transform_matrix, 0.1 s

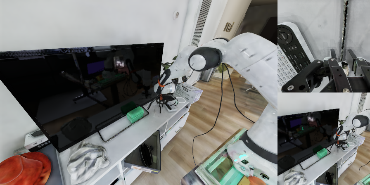R 622 -13 23, -2 -1 -100, 63 77 -1, 26. Camera 49 577 684, 74 -40 -54, -47 -88 2
matrix: -0.774 0.634 -0.017 0.622 0.634 0.774 -0.005 -0.013 0.010 -0.015 -1.000 0.023; gripper: 0.026

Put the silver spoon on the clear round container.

matrix: -0.762 0.648 0.003 0.627 0.648 0.762 -0.003 -0.011 -0.004 0.000 -1.000 0.019; gripper: 0.000
